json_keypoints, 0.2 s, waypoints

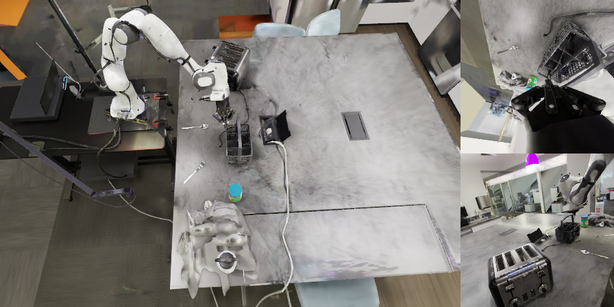R 594 -318 245, 6 -57 -82, 92 35 -17, 3. Camera 551 -1101 1447, 4 45 -89, 100 -9 0
{"arm": {"points": [586.1, -249.2, 343.1, 583.0, -322.2, 247.2, 604.5, -314.1, 243.2]}}

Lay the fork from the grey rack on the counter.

{"arm": {"points": [577.3, -248.9, 395.6, 575.1, -322.0, 300.0, 593.5, -315.1, 296.4]}}
